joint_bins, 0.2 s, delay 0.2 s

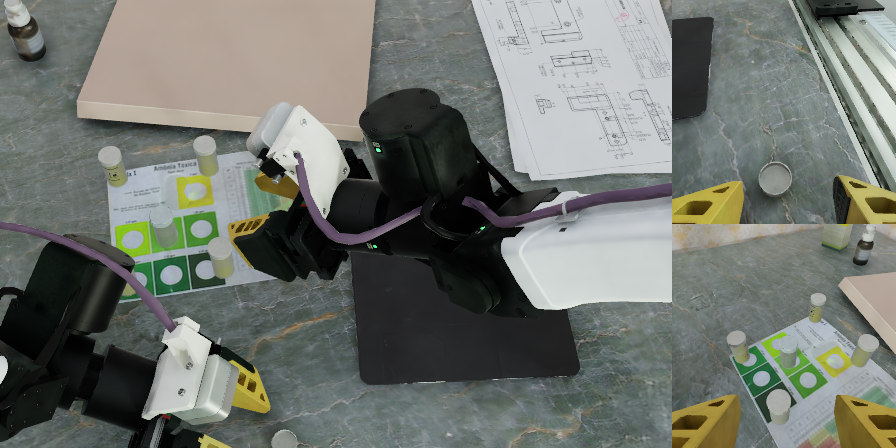R joints 45 99 47 25 -20 -11, 293 65 121, 36 84 -42, 92 -39 1, 47. L joints -27 83 14 16 58 48, 126 65 41, -16 -89 -43, -99 17 2, 44. Camera -112 2 711, 55 -1 -83, 0 -100 1

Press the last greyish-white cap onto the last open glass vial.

117 119 115 133 127 127 128 125 133 129 134 127 126 118
